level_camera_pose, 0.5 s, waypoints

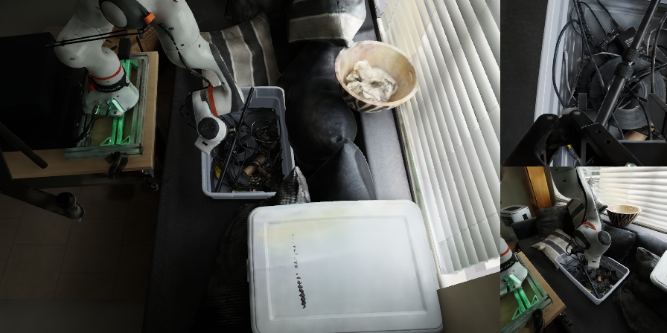R -126 1218 769, 3 87 49, 99 -10 11, 60. Camera 1149, 0 89 45, 100 0 0
R468804442503587549599490511060

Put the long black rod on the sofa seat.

R476823444513580558598496483055
